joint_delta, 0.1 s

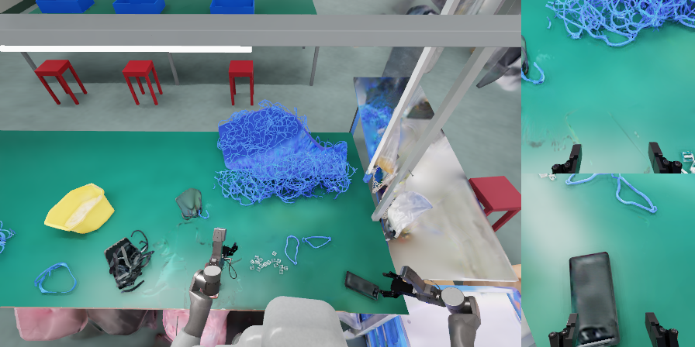R joints -38 59 33 -86 25 -5 71, 326 -434 104, 43 62 -66, 84 -53 5, 70. L joints 7 25 6 -126 -37 59 21, 467 238 148, 80 -9 -59, -13 -99 -1, 70. Camera -45 72 1249, 64 1 -77, 2 -100 0

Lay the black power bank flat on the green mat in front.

R513544443572493434535500
